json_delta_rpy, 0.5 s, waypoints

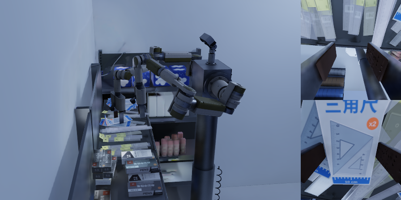R 579 -3 19, 0 -2 -100, 38 -92 1, 83. L 450 243 153, -7 -3 -100, 8 -100 2, 50. Camera 566 1774 793, -10 -93 -34, -99 11 0

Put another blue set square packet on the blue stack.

{"right": {"position": {"x": -0.4, "y": 0.8, "z": -0.1}, "rotation": {"roll": 0.7, "pitch": 0.1, "yaw": 0.0}, "grip": 0.90}, "left": {"position": {"x": -0.7, "y": -2.1, "z": -2.5}, "rotation": {"roll": -0.1, "pitch": 0.1, "yaw": -0.3}, "grip": 0.58}}
